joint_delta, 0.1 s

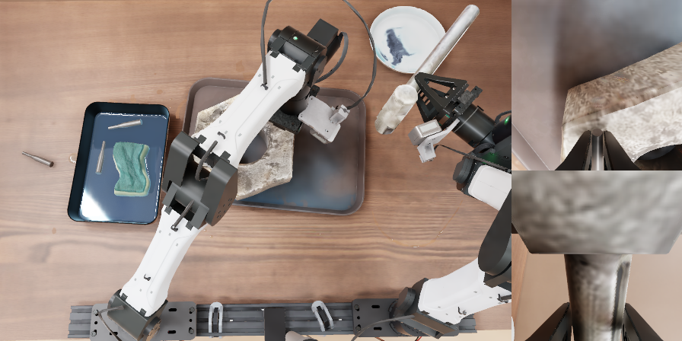R joints -25 102 39 65 -70 -89, 405 -264 218, 71 71 1, -2 0 100, 31. L joints -37 143 138 -85 2 84, 381 -40 103, -3 -4 -100, -86 51 0, 8. Camera 28 40 913, 30 -1 -95, -2 -100 1

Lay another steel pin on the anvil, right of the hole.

R500500500500500500469 L502528512496498502492
